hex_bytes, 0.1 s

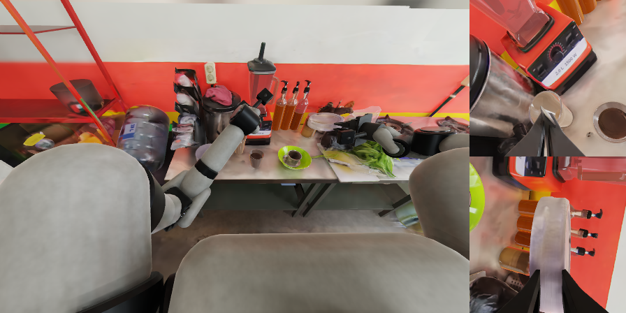R 401 327 487, -39 38 84, -16 -92 35, 17. L 71 329 551, 26 54 80, 71 46 -53, 3. Base. Camera 636, 1 71 70, 100 -1 0

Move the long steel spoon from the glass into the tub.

800800800800800800FFF7F881C7DD7C18207E4FFF800800803
